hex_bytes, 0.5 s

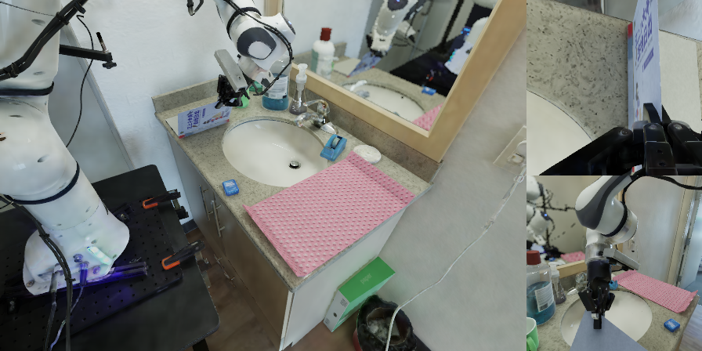R -153 475 832, -65 76 8, -49 -49 72, 3. Camera 597, 0 70 71, 100 0 0

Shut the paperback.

7FE80C7FD80C8047F8FFE
